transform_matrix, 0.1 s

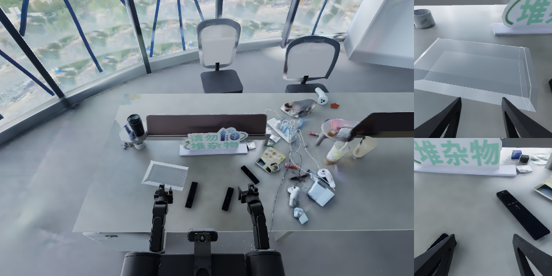R 461 -243 75, 91 18 -38, 18 -98 -3, 70. L 455 231 74, 90 -1 -43, -2 -100 -1, 49. Camera -52 -12 1211, 62 0 -79, -1 -100 0
right matrix: 0.378 0.184 0.907 0.461 0.043 -0.983 0.181 -0.243 0.925 -0.029 -0.379 0.075; gripper: 0.070
left matrix: 0.433 -0.019 0.901 0.455 -0.015 -1.000 -0.013 0.231 0.901 -0.008 -0.434 0.074; gripper: 0.049

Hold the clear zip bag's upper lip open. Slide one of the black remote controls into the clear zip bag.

right matrix: 0.400 0.313 0.862 0.485 0.128 -0.950 0.286 -0.284 0.908 -0.004 -0.420 0.072; gripper: 0.072
left matrix: 0.469 -0.081 0.880 0.476 -0.042 -0.997 -0.069 0.202 0.882 -0.005 -0.471 0.085; gripper: 0.027
